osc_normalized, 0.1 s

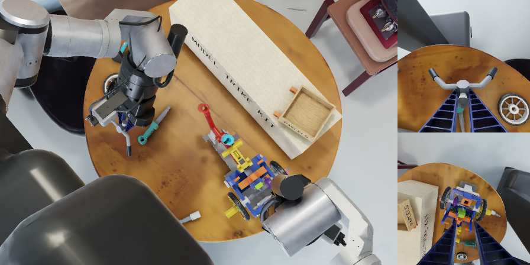R 303 -121 252, 8 2 -100, -96 -25 -9, 32. L 175 237 122, -56 -12 -82, -2 99 -13, 18. Camera 166 -33 1312, 11 12 -99, 74 -67 0

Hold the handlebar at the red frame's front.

[-0.007, 0.044, 0.024, 0.001, -0.014, 0.049, 0.39, 0.028, -0.029, 0.051, -0.018, 0.018, 0.045, 1.00]
